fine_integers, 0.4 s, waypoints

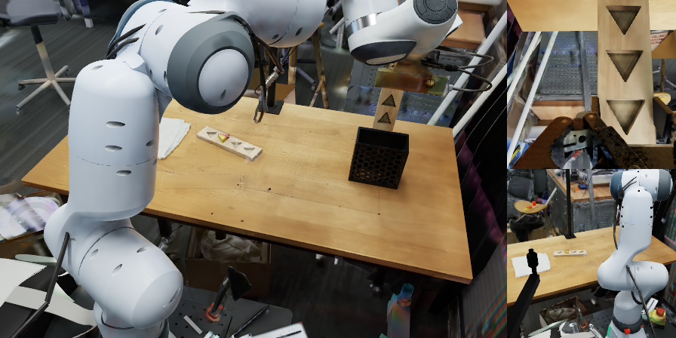R 681 -376 332, 73 4 -68, -4 100 2, 52. Camera -300 -320 805, 71 23 -66, 30 -95 1
68093,-37646,33151,-354,23244,386,5230

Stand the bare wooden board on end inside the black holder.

67023,-37843,24066,-120,23236,118,1204
